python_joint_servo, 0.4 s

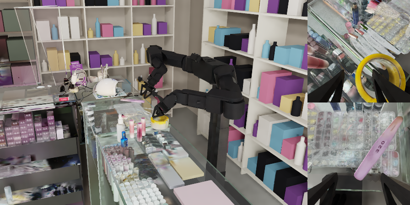R joints 87 123 -76 -140 -130 -79 7, 362 -248 52, 57 1 -82, 2 -100 1, 73. L joints 73 -64 -79 117 82 8 -47, 434 196 90, 48 -47 -74, -71 -71 0, 47. Camera 987 1688 742, -32 -88 -34, -94 34 0
right.servo_j([1.510, 2.143, -1.318, -2.445, -2.265, -1.371, 0.128])
right.gripper.move(0.073)
left.servo_j([1.275, -1.109, -1.376, 2.044, 1.423, 0.139, -0.828])
left.gripper.move(0.047)

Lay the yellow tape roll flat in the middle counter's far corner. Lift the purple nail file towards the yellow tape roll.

right.servo_j([1.544, 2.128, -1.227, -2.356, -2.165, -1.258, 0.125])
right.gripper.move(0.074)
left.gripper.move(0.046)
